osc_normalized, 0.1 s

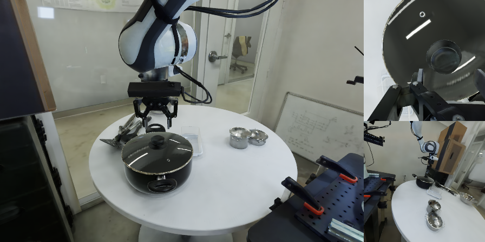R 558 293 199, 1 -3 -100, 55 83 -2, 69. Camera 42 555 515, 73 -51 -45, -56 -83 3

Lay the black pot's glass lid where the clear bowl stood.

[0.000, 0.000, 0.000, 0.000, 0.000, 0.000, -0.54]
